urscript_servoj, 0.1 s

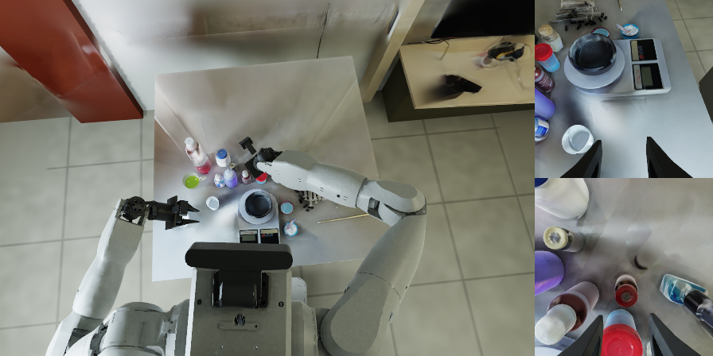R joints -63 -34 95 94 -99 -46 -35, 561 -3 89, 25 21 -94, 64 -77 0, 36. L joints -22 40 4 -122 1 16 78, 339 193 189, 2 -79 -62, -100 -2 -1, 34. Camera 80 -46 1426, 31 0 -95, 2 -100 0
servoj([-1.1015, -0.5918, 1.6525, 1.6436, -1.7343, -0.8093, -0.6075]) # right
rq_move(154) # right
servoj([-0.3801, 0.6987, 0.0651, -2.1372, 0.0107, 0.2777, 1.3594]) # left
rq_move(158) # left

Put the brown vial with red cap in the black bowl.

servoj([-1.0994, -0.5919, 1.6536, 1.6484, -1.7274, -0.8018, -0.6097]) # right
rq_move(149) # right
servoj([-0.3825, 0.6957, 0.0611, -2.1377, 0.0088, 0.2765, 1.3560]) # left
rq_move(160) # left
